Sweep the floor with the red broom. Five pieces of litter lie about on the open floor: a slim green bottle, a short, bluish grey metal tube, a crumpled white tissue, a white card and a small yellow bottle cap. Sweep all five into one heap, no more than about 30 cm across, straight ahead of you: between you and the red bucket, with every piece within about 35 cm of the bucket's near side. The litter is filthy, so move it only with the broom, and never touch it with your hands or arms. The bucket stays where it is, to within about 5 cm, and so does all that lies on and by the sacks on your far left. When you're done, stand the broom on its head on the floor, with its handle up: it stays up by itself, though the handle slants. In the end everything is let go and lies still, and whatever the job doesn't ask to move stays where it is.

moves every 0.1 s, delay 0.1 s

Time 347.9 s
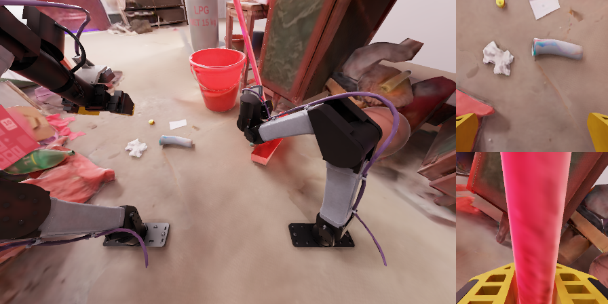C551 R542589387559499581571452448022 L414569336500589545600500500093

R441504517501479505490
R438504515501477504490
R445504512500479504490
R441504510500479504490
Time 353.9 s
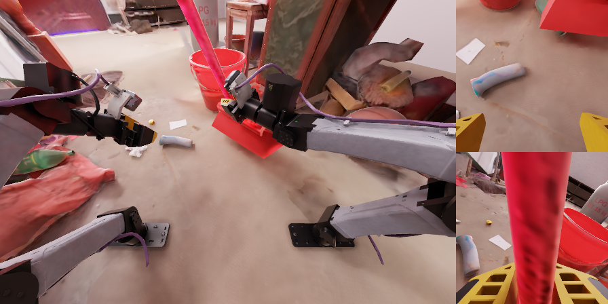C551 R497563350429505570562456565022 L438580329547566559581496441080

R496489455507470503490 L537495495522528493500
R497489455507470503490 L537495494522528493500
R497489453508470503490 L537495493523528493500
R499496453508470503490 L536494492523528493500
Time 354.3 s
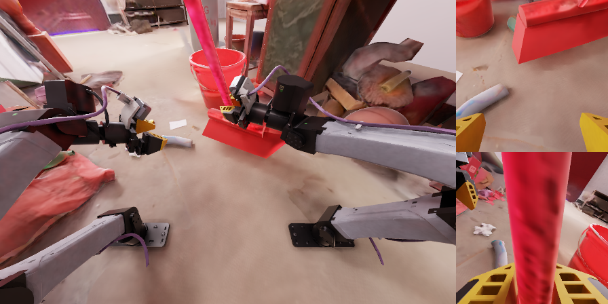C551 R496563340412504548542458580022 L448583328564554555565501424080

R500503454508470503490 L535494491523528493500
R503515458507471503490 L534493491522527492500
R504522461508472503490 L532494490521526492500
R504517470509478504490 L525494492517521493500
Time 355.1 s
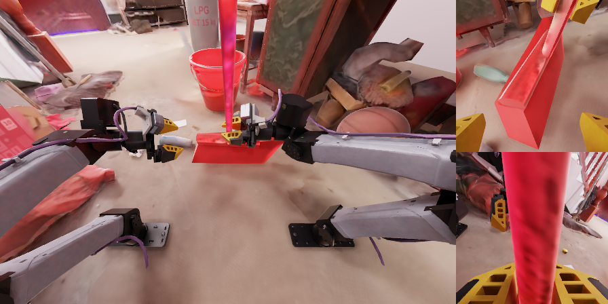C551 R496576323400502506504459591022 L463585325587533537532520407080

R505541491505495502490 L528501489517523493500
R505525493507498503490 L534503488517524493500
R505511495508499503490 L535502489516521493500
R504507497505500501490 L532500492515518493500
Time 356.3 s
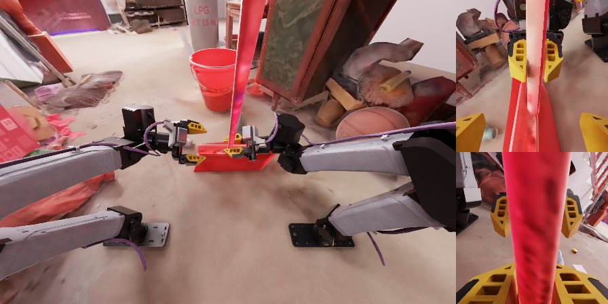C551 R497588320400501500500456590022 L484587321598519510501542409080

L510505501
L507504500
L504504500
L502503500
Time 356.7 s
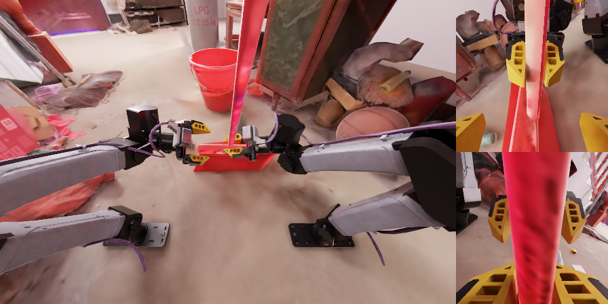C551 R497588320400500501500455589022 L486588322598519509500543410080

L501504499
L501505499
L501505499
L501504499
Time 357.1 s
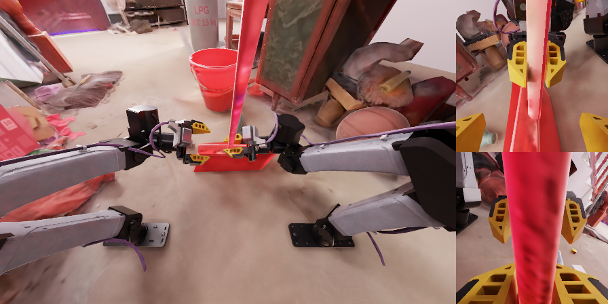C551 R497588320400501501500455590022 L486588322598518510501543410080

hold
hold
hold
hold
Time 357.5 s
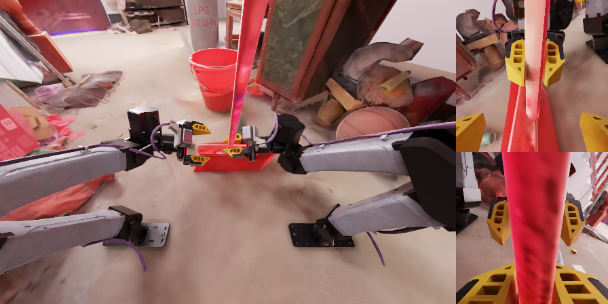C551 R497588320400501501500455590022 L487588322598518509501542409080

R501500500500500499540 L500500500500500500476
R502500500500500499540 L500500500500500500476
R503501500499500499540 L500500500500500500488
R503504499495500498511
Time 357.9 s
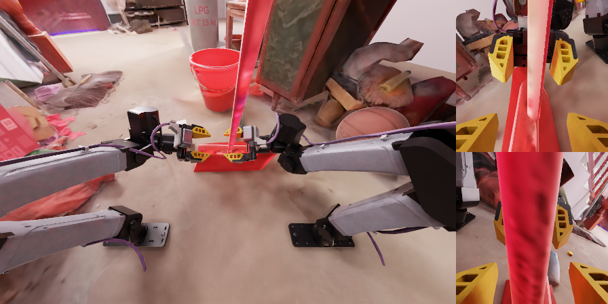C551 R497587320400499501501451587063 L487588322598518509501542409057

R518503498494500497505
R532502498493500497500
R531503496492499497500
R532507492489498495500
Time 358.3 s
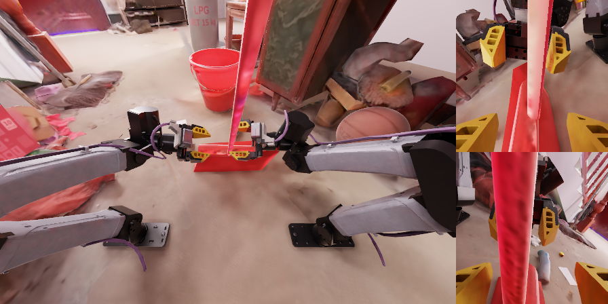C551 R504583322400496503505447584070 L487588322598518509501542409057

R534512491486497494500
R542513492485498494500
R531514492484498494500
R529515491481499494500
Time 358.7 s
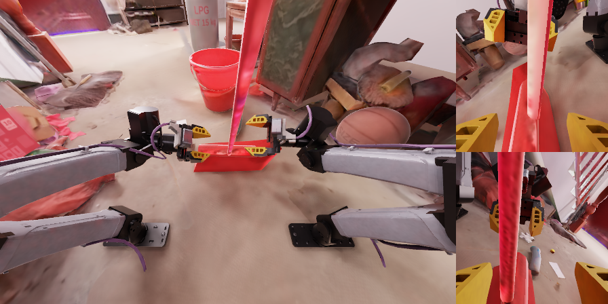C551 R516579323400496505507443582070 L487588322598518509501542409057

R532515493477502493500
R541512496475505493500
R528514495476503495500
R526511496474505495500
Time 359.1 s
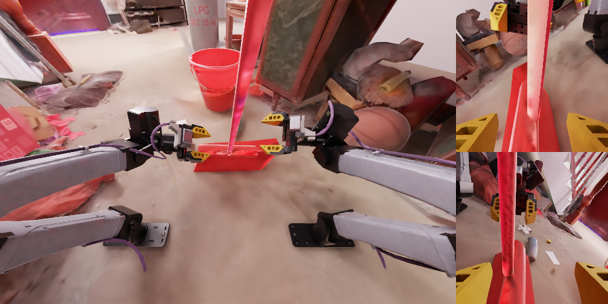C551 R527578324401499512510446583070 L487588322598518509501542409057

R529508500471509495500
R527504500474509496500
R530504497472510496500
R531509495469510497500
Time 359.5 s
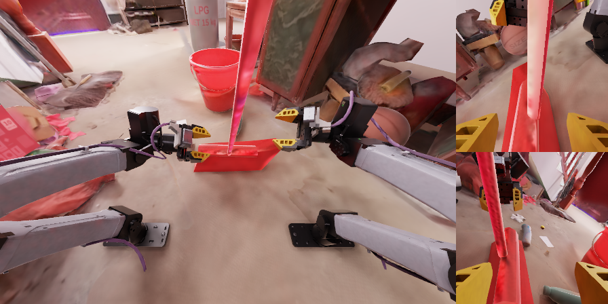C551 R537576327403505523518452586070 L487588322598518509501542409057

R527510493471509498500
R529509492469510499500
R531510492467512500500
R524510490469510501500
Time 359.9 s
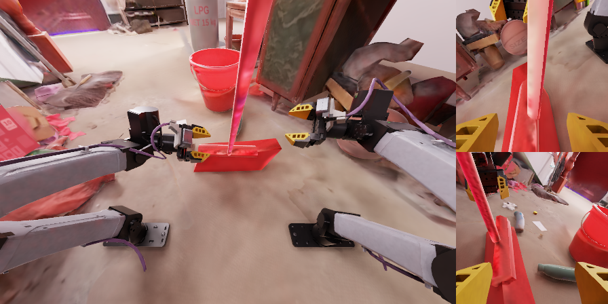C551 R548573331407513535528459587070 L487588322598518509501542409057

R525509488469511501500
R527509489468512501500
R524508490470511502500
R524507489470512502500 L512502501500501500500
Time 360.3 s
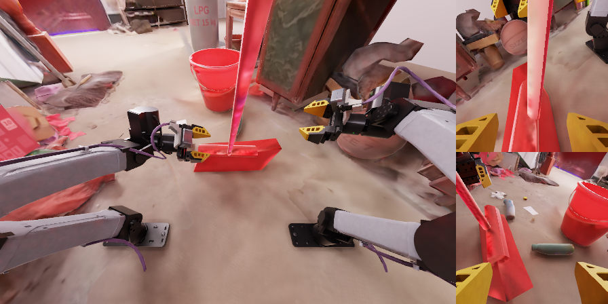C551 R560571334414521547539468586070 L487588322598518509501542409057

R524505487469513502500 L523504502
R521503488472512503500 L523503503500502500500
R517503488473511504500 L524500506
R512506486473509506500 L525496509503499498500
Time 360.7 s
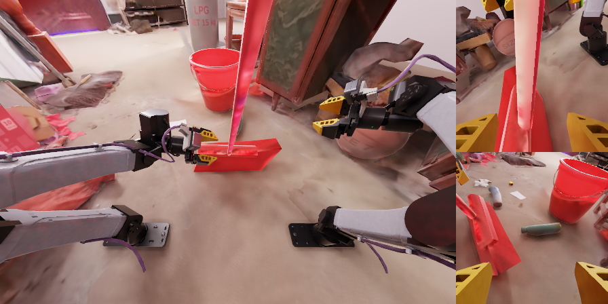C551 R570569336423530556550474583070 L493592320598520505497539408057

R513505487473510507500 L528494508504500498500
R511505487475509507500 L525491510505499497500
R504505486477507508500 L519485512506499497500
R501505486478506509500 L517481513506499496500
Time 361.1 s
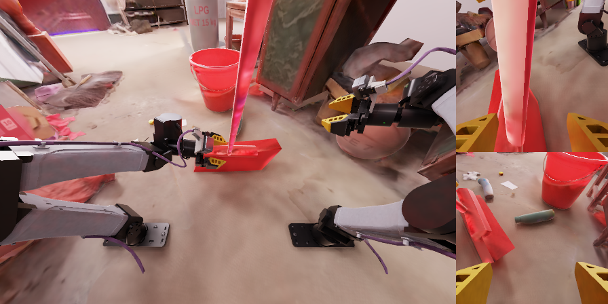C551 R577569338429537560557479580070 L500596320598522503494537407057

R500505486479506509500 L515481512506499496500
R500505486479506510500 L514484510505499496500
R500505486479506510500 L513485509505499497500
R499505486479506511500 L513485509505499497500
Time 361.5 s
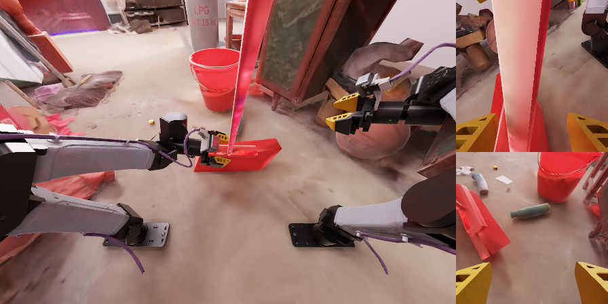C551 R581568338433541562559480578070 L504596321598521503494538408057

R498505486479506511500 L513484509505499497500
R497505486479505511500 L512484509505500497500
R494505486480504512500 L509484509505499497500
R492506485481504512500 L507484509505499497500
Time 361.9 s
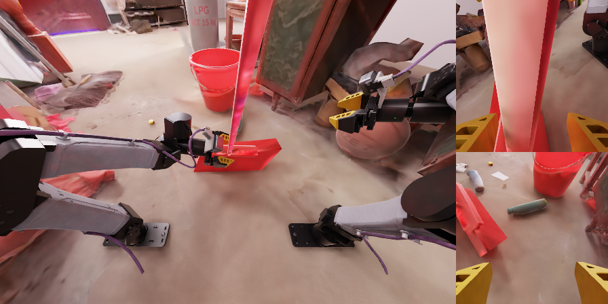C551 R583567339435543563562481576070 L507596321598522503494538408057

R490506484482503513500 L505484508505499497500
R490506484482503512500 L505484507505500497500
R490506484482503512500 L504484507505500497500
R489506484483503512500 L504484507505500497500
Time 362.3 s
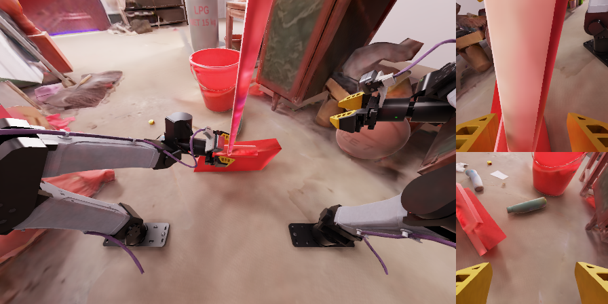C551 R584568339436544563562483576070 L507596322598521503494538408057

R490505485484502511500 L503487506504500497500
R490504486486501510500 L502493503502500498500
R491504488489501508500 L501498502
R492503489492500506500
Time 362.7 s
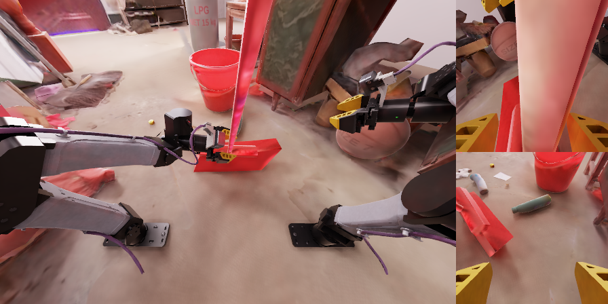C551 R583568337435546560565493576070 L508592323598519504496542409057

R493502491494500505500
R495502493496500503500
R497501496498500502500
R498501497
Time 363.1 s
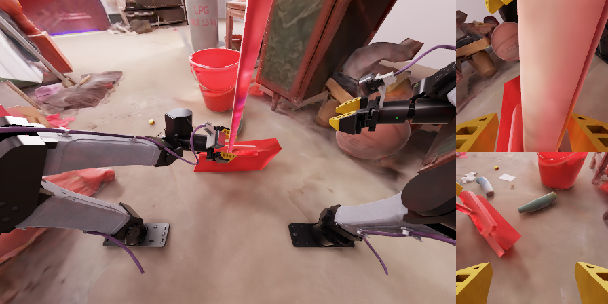C551 R581569335433546558565500576070 L509592324598519504496542409057

R499500498
hold
hold
hold
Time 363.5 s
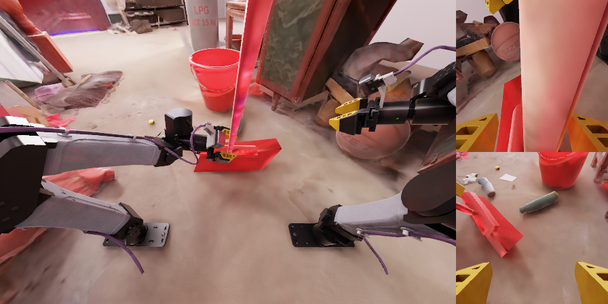C551 R581569335433547557565501576070 L509592324598519504496542409057

L500500499500500500460
L500500499500500500460
L499500499500500500463
L499500500501500500477
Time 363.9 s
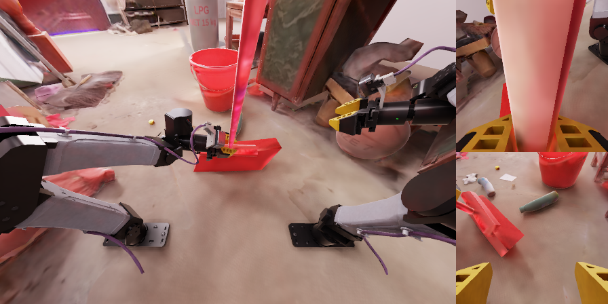C551 R581569335433547557565502576070 L509592324598518504496541409023

L499500500501500500478
L500500499501500500478
L500483498
L500466498
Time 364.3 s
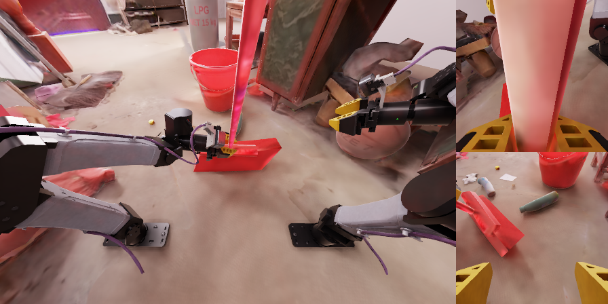C551 R581569335433547557565501576070 L509592324598519504496541409023

L499442497502500500490
L498420495505500499490
L498429494508500497490
L498432493510501496490
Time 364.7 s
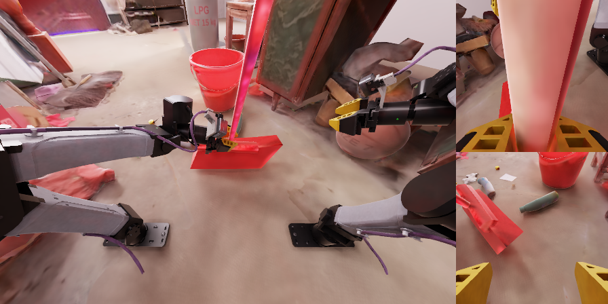C551 R581569335433547558565501576070 L509582324597522504495537407023

L498443491508501497490
L499459492506501498490
L498466493508501497490
L497473493509501496490
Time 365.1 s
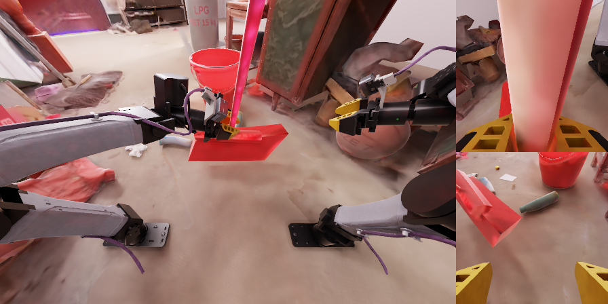C551 R581569335433547558565501576070 L509571324597523504495536407023

L497473493509501496490
L498470494511501494490
L498468495512501494490
L499469495512501494490
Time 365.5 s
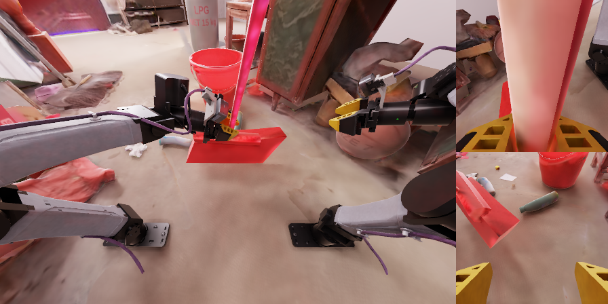C551 R581569335433547558565501576070 L509571323597524503495534406023

L500475497510501495490
L500487498506501497490
L501498501503500499490
L501503502
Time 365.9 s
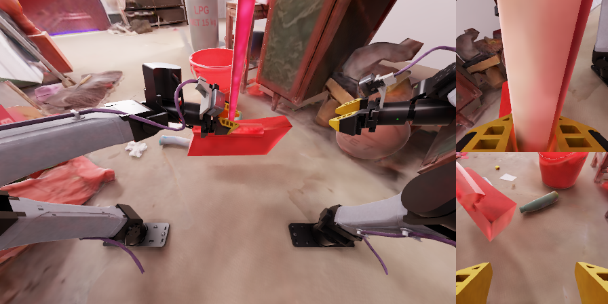C551 R581569335433547558565501576070 L508563322598519504496543410023

L501503502
L501502502
L501503502
L501503502
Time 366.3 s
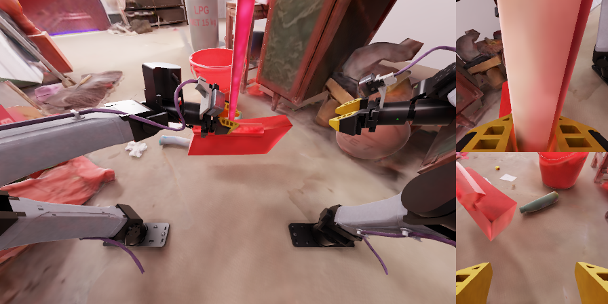C551 R581569335433546558565501576070 L508563322598519505496544410023

L501504502
L501505501
L501505501
L501505501
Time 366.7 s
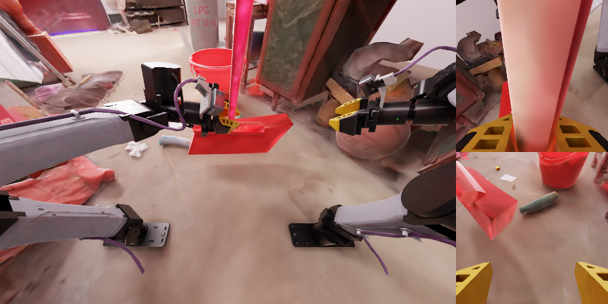C551 R581569335433546558565501576070 L508563322598518505496545411023

L501506501
L500506501
L500505501
L500505500
L500504500
L500504500
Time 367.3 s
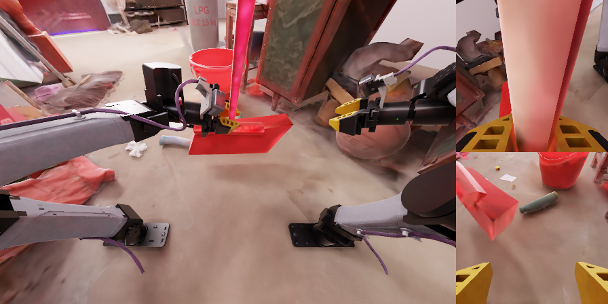C551 R581569335433546558565501576070 L509563323598519505496545411023

L500503500
hold
hold
hold
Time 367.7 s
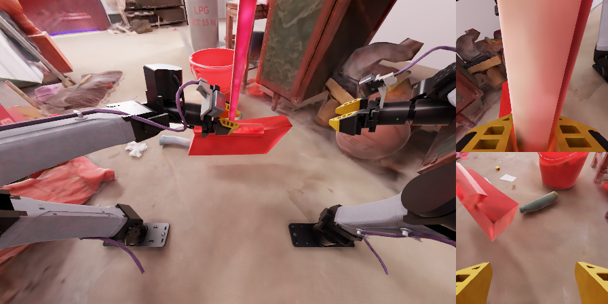C551 R581569335433546558565501576070 L509564323598519505496544410023

hold
L495500503500495500490
L491500506500489500490
L485500510499482500490
L480493511500477499490
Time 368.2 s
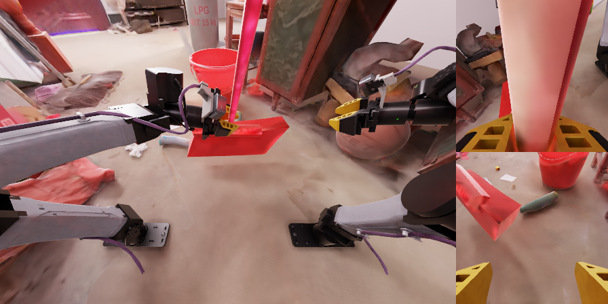C551 R581569335433546558565501576070 L508567324597521510499543410023

L477485512502474498490
L476482513502472498490
L475485516501471498490
L474489517500470498490
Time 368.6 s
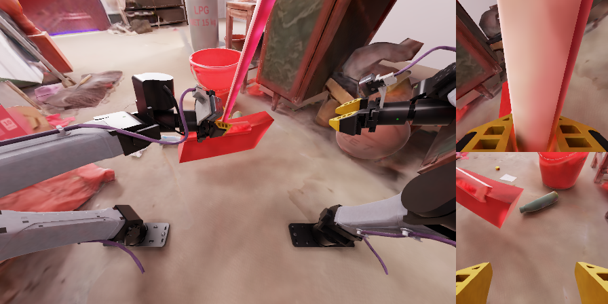C551 R581569335433546558565501576070 L502567327592522532519545413023

L473494518499469499490
L472495518498469499490
L470494519498469499490
L468494519498468499490
